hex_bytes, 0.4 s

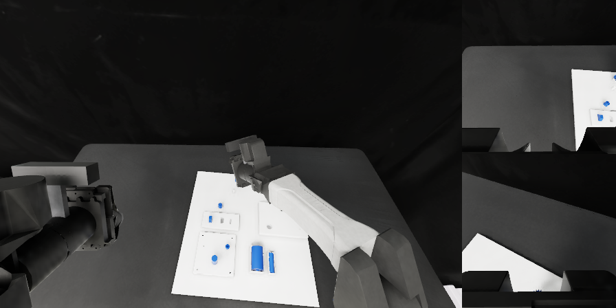R 54 579 363, -29 71 65, 92 0 40, 13. L -222 397 144, -2 64 76, 100 0 3, 27. Camera 632, 3 77 63, 100 -4 0

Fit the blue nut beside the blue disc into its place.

7FC8008397F3793806FFF800800800800800800A35
